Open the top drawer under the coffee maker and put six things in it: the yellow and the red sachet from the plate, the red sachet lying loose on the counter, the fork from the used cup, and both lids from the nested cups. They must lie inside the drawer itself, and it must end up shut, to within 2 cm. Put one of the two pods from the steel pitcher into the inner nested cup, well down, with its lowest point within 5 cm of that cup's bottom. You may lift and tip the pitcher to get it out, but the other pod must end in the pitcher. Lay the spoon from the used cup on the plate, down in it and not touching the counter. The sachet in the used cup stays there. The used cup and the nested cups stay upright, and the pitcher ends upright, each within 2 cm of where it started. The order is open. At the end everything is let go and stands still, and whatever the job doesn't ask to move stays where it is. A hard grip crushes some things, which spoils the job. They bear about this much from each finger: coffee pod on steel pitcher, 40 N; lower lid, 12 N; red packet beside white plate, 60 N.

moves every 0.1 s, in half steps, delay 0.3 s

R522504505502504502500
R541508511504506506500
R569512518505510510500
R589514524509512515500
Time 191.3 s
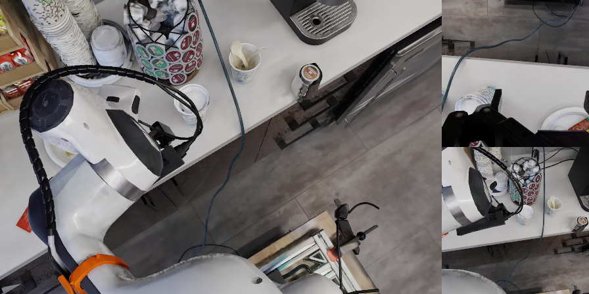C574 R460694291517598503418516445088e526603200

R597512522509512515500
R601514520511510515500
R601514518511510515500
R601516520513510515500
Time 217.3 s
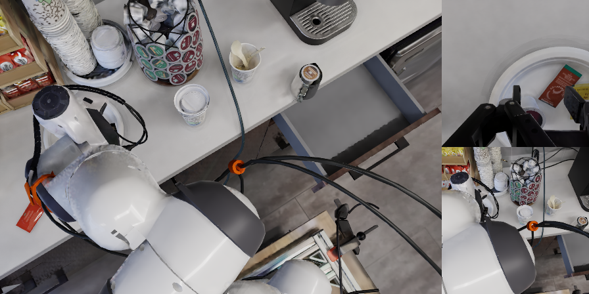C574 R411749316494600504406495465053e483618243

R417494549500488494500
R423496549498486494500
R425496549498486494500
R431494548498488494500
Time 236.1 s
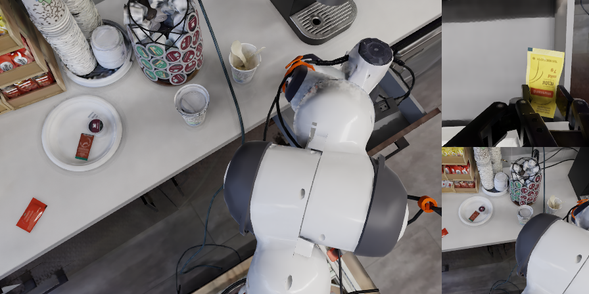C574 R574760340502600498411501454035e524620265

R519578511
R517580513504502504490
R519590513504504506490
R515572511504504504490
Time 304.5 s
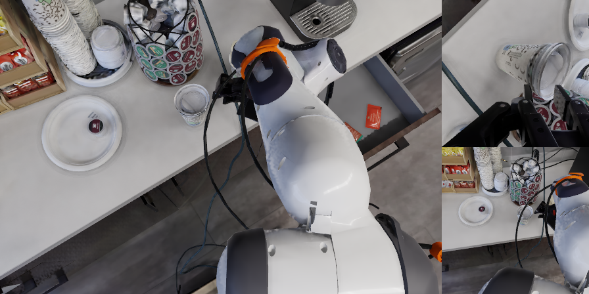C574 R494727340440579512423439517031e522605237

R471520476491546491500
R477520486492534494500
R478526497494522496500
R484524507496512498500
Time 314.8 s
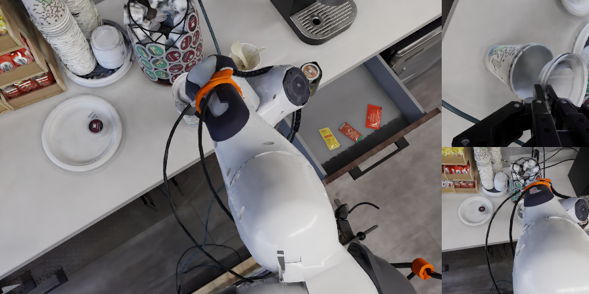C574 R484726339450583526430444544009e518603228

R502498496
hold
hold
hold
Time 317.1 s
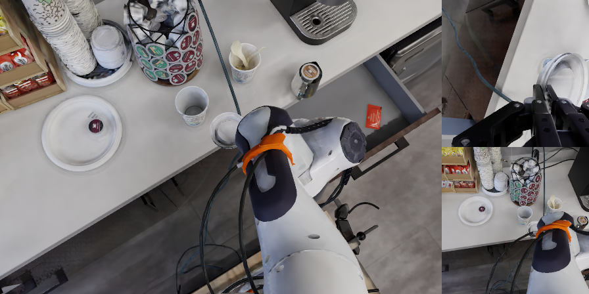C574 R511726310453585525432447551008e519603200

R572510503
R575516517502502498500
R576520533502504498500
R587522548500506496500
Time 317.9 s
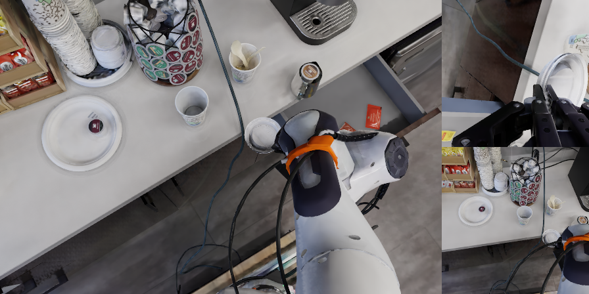C574 R532728310457586528436449557008e521603205

R583528557500504494500
R585528557500504494500
R588528560501506492500
R598526564501508492500
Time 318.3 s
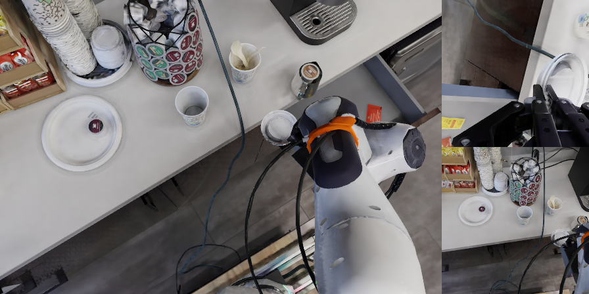C574 R542731316459586530438450560008e524602214

R585524555501506492500
R587524556501504492500
R591524558501506492500
R598524562501506492500
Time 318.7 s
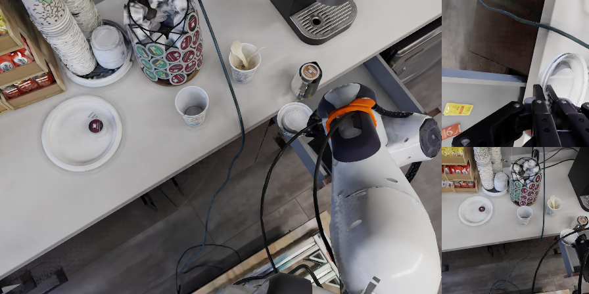C574 R552733322461587531441451564008e528603223

R585522555500504494500
R587522556500506494500
R587522558498506494500
R594520562498508494500
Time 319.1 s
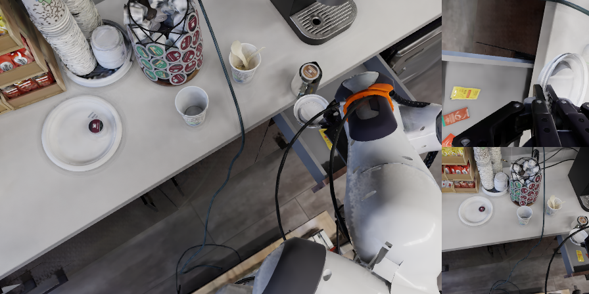C574 R563734328465588532443452567008e531604231

R579518553498506496500
R581516555498508496500
R585514557498508498500
R592512562498510496500
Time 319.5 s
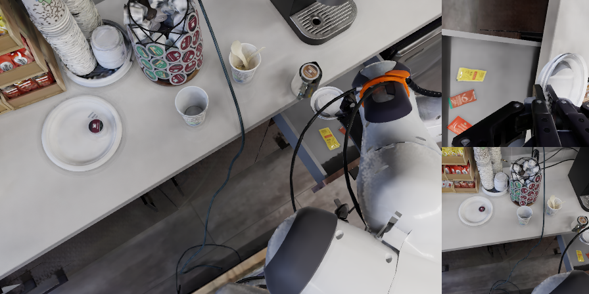C574 R574735334468589534444454569008e535607239

R579512553498508498500
R579520555498508498500
R581526557498508498500
R588530564498510496500
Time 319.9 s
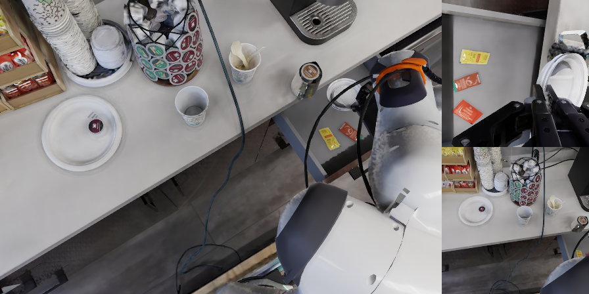C574 R585736340471589535447455572008e538610245

R575530557498508496500
R570542559498508498500
R568556560498508498500
R572566565498510498500
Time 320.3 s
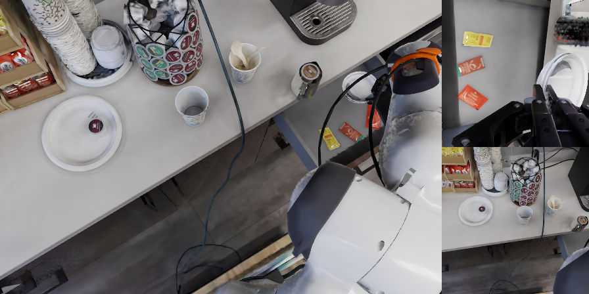C574 R595738345474590536450456574008e542614252

R560558558500508498500
R550570557502508498500
R544580557502506498500
R542590559504506498500
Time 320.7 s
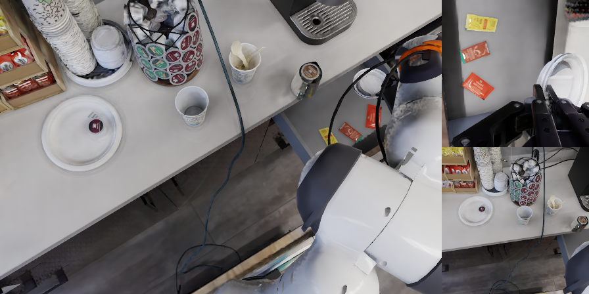C574 R604744350477591535452458577008e546620259

R537578554504506496500e539568551
R531586552504504496500
R525592548504502496500
R523600548506502496500
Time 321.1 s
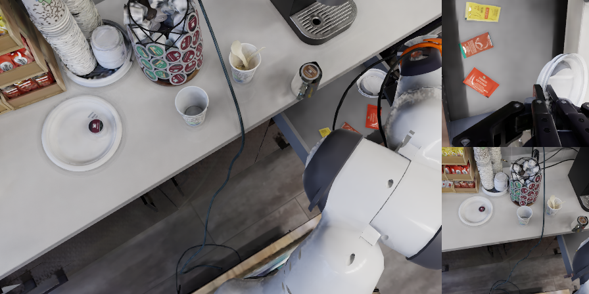C574 R608754354477591534455459579008e551628266

R521586543506502496500
R515592541506500494500
R514596539506500494500
R510604539506498494500
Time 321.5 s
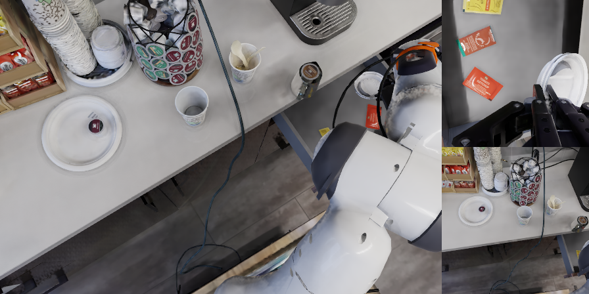C574 R610766357477591534457459580008e555636271

R510588535506498494500
R510592531506498494500
R512588529508498495500
R512586527508498495500
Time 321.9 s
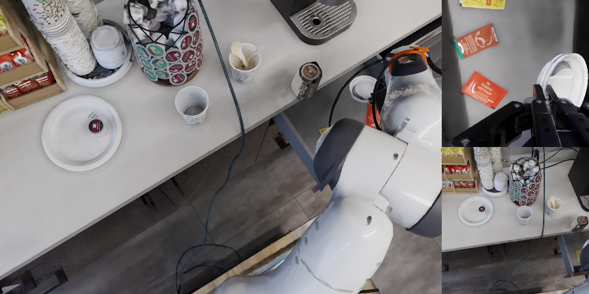C574 R609778359477591534457460581008e558643275

R512580525508498495500
R513568523506498494500
R513558523506498494500
R511548523506498494500
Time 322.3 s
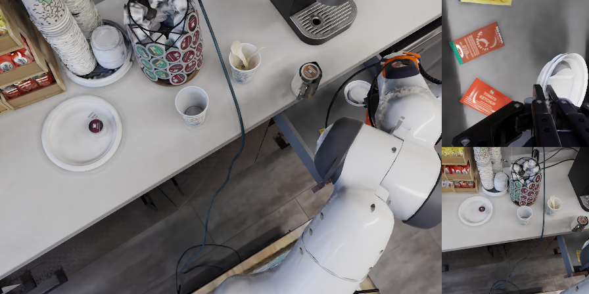C574 R609788360477591534458459581008e560651278

R511542523508498495500
R509540521508498495500
R509538519506498494500
R509538517506496492500
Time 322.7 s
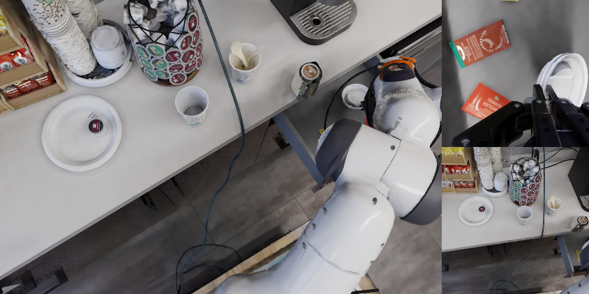C574 R610794361477591534458459581008e561656279

R509538517506496492500
R507534516506498494500
R507528516506498494500
R509522517506498494500
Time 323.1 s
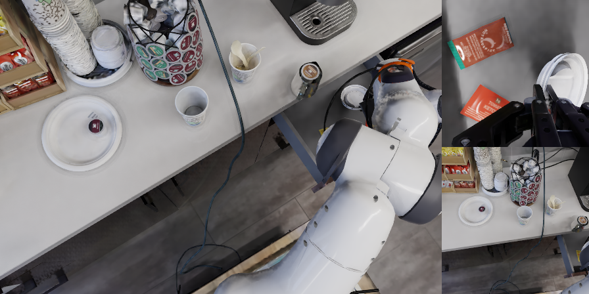C574 R610797361477591534457459581008e562658280

R509518517506498494500
R507518514506498494500
R507518514506498494517
R505518510504498494517
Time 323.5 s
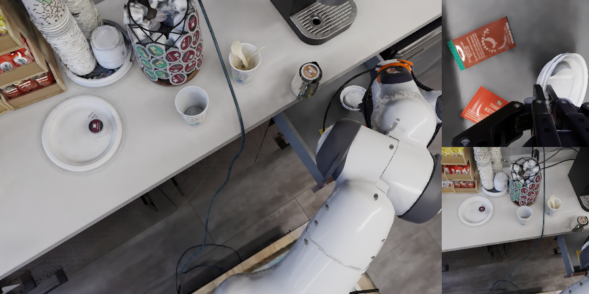C574 R610798362477591534457459581008e562660280

R504514506502498496514
R502508504502498498505
hold
R500496502
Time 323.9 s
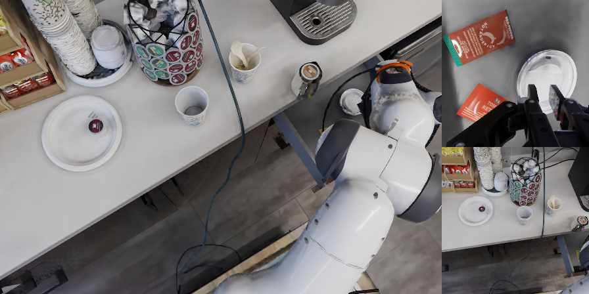C574 R611800363479591536456458579025e563661281

R500494500
R498496498
R498496498
R498498496
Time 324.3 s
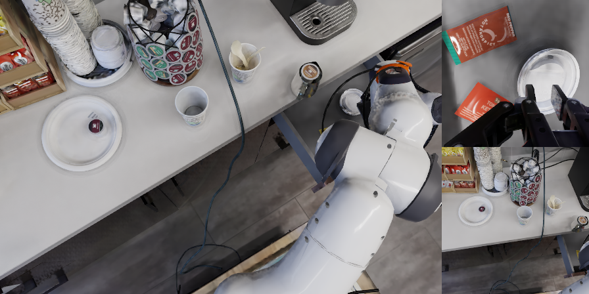C574 R611801364479591537455458579025e563662281

R498498498
R498498496
R498498498
R498498498
R498498498
R498498496
R498498496
R498498496
R498498498
R496498498
R496498498
R496498498
R496498498
R498496498
R498496500
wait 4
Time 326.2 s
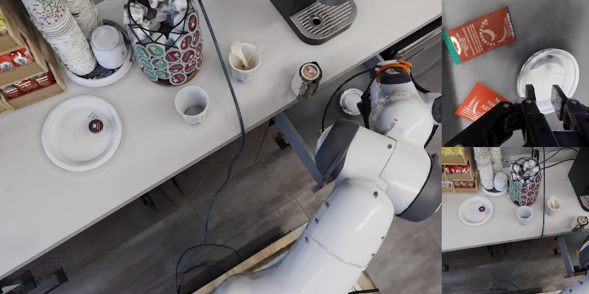C574 R611800363479591537455458579025e563661281

hold
R503478492
R505454484
R491412481494500496534
R477378481490498493534
R453354485483496491530
R431346490479498491521
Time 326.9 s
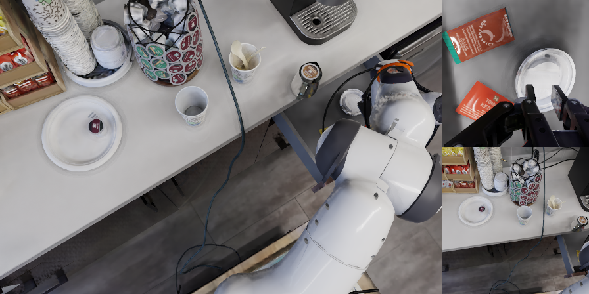C574 R611796363479590537455457579028e561657280

R416348491475498488511
R410354490475500488500
R407362488475500486500
R409366488475500486500
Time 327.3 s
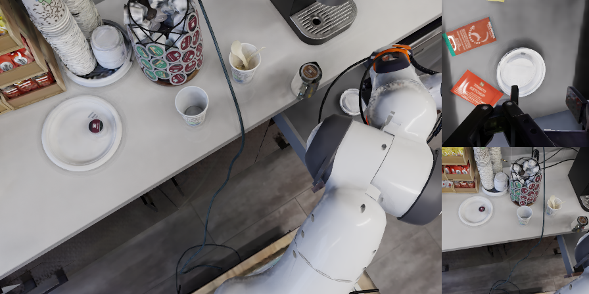C574 R604775364483594531451465579059e551642277

R404372490475500486500
R402376494475502486500
R394386499475502484500
R388396503477502485500
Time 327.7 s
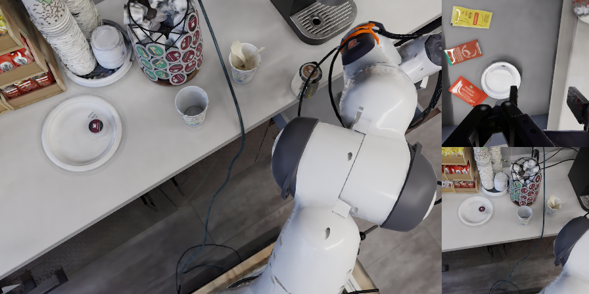C574 R589754365488597519446477581059e537629272

R397420505481502485500
R418444505483502487500
R442464502487504489500
R462476502489504489500
